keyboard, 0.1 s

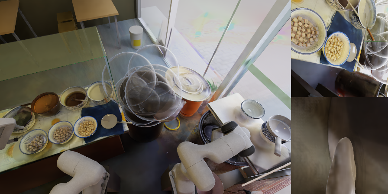R 588 1486 451, -52 81 27, 74 58 -34, 12. L -685 806 300, 58 74 34, 57 -67 49, 76. Camera 1219, 1 83 56, 100 -1 0

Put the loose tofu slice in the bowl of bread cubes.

L> z2
